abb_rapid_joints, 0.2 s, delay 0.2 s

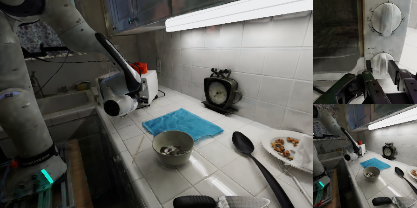R joints 8 5 -11 -151 125 119 22, 532 123 72, 70 67 -26, 69 -73 -2, 31. Camera 168 -686 395, 46 80 -38, 85 -53 -8
MoveAbsJ [7.9,4.9,-11.1,-151.4,125.4,119.5,21.8], vmax, fine, tool0;
g_MoveTo 31.4;

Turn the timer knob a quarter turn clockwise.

MoveAbsJ [7.7,7.3,-11.2,-150.1,126.3,117.7,19.6], vmax, fine, tool0;
g_MoveTo 32.4;
